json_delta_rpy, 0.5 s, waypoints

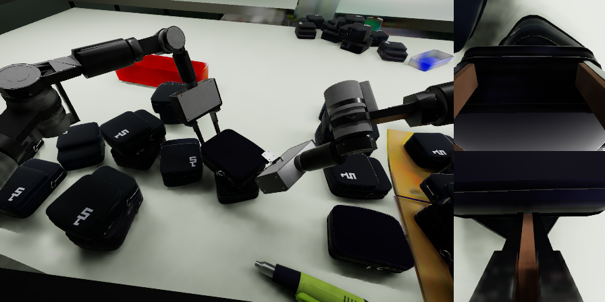R 503 -44 120, 36 44 -82, 77 -64 0, 0. L 632 118 133, -25 -31 -92, 78 -63 0, 61. Base. Head 6 47. Camera 132 8 612, 68 8 -73, 11 -99 0

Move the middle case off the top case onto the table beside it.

{"right": {"position": {"x": 0.2, "y": -0.3, "z": -0.6}}, "left": {"position": {"x": 1.5, "y": 1.1, "z": 0.3}, "rotation": {"roll": 0.0, "pitch": 0.0, "yaw": 0.1}, "grip": 0.82}, "base": {"forward": 0.0, "left": 0.0, "turn_left": -0.4}}
